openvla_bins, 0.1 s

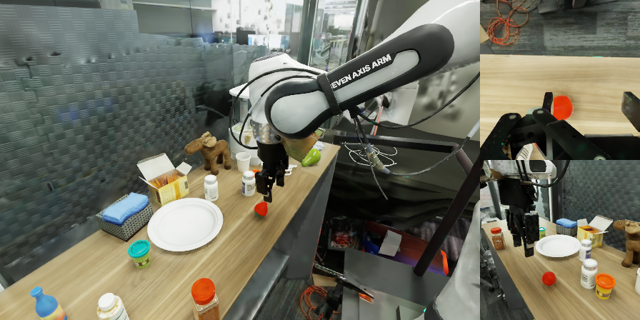R 93 87 650, 11 86 49, -54 47 -70, 67. Camera 530, 0 -87 -49

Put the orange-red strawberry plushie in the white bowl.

125 131 136 128 127 131 209
